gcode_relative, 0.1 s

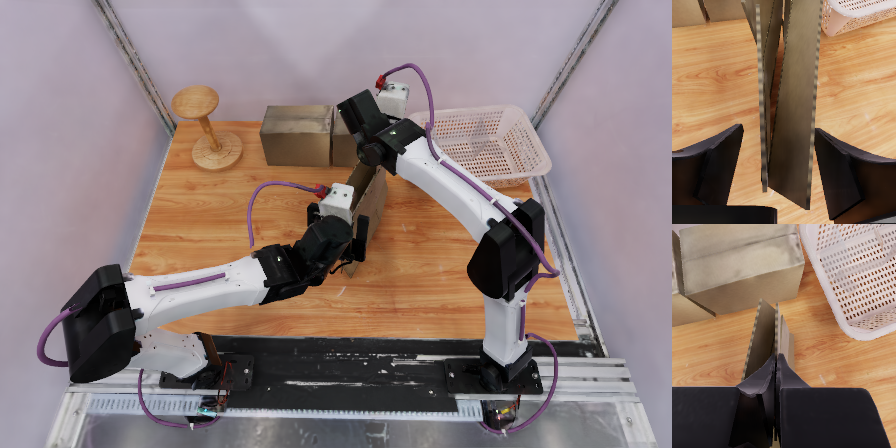R 459 -72 232, 80 -21 -56, -26 -97 0, 2. L 267 6 183, 84 -35 -41, -33 -94 11, 70. Camera -117 14 859, 51 2 -86, 2 -100 -2

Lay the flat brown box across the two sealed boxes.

T1 G91 G1 X0.0 Y0.0 Z0.0 A0.0 B0.0 C0.0 S0.0
T2 G91 G1 X-0.1 Y0.2 Z-0.4 A0.0 B0.0 C0.0 S70.2
